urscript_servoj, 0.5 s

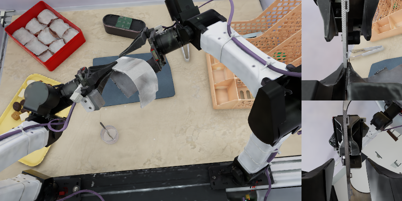R joints 25 105 90 -41 -64 78, 294 16 274, -16 91 -37, -61 -39 -69, 50. L joints -25 77 25 65 43 37, 302 58 251, 37 -91 15, -61 -37 -70, 2. Camera -24 -19 803, 37 -2 -93, -8 -100 -1
servoj([0.4283, 1.8365, 1.5621, -0.7110, -1.1110, 1.3602]) # right
rq_move(108) # right
servoj([-0.4303, 1.3515, 0.4441, 1.1283, 0.7449, 0.6470]) # left
rq_move(248) # left

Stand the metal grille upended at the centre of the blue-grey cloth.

servoj([0.4284, 1.8364, 1.5628, -0.7096, -1.1112, 1.3617]) # right
rq_move(255) # right
servoj([-0.4310, 1.3500, 0.4465, 1.1303, 0.7511, 0.6482]) # left
rq_move(255) # left
